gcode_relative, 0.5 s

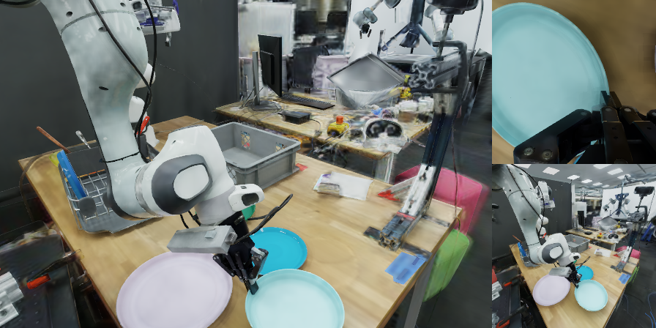R 485 -163 49, 12 -35 -93, -38 85 -37, 3. Camera 238 -531 540, 50 75 -43, 81 -58 -5

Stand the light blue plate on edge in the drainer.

G91 G1 X-29.7 Y84.3 Z57.6 A9.8 B9.9 C10.9 S0.0
